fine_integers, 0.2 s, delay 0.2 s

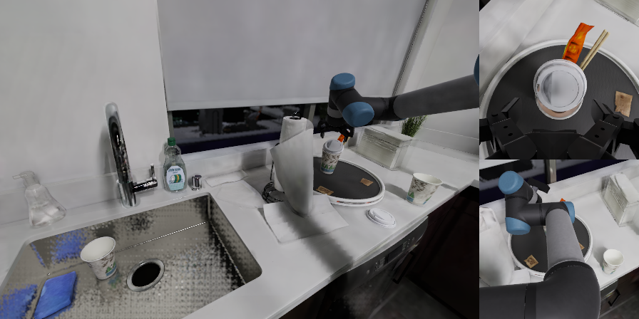R 760 -163 204, 30 -44 -85, -83 -56 0, 85. Camera 149 558 465, 84 -36 -42, -37 -93 4
76040,-16289,20396,24626,-13086,7107,8493

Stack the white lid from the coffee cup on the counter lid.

77683,-19184,16344,23958,-13982,6884,8492
